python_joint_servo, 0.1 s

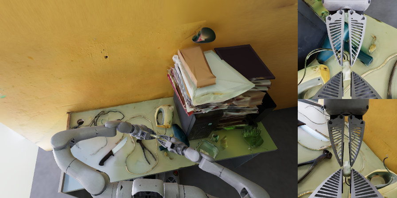R joints -129 -85 33 -144 35 -18 7, 412 -64 137, 55 65 -52, 83 -34 45, 17. L joints -34 64 120 -132 -30 17 -29, 427 -25 136, 15 -64 -76, -83 33 -45, 17. Camera -102 -7 1374, 57 2 -82, 4 -100 0
right.servo_j([-2.253, -1.484, 0.577, -2.517, 0.619, -0.314, 0.123])
right.gripper.move(0.017)
left.servo_j([-0.588, 1.118, 2.087, -2.312, -0.522, 0.289, -0.512])
left.gripper.move(0.017)

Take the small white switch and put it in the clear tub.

right.servo_j([-2.252, -1.483, 0.578, -2.519, 0.615, -0.315, 0.124])
right.gripper.move(0.000)
left.servo_j([-0.589, 1.117, 2.085, -2.310, -0.523, 0.288, -0.512])
left.gripper.move(0.000)
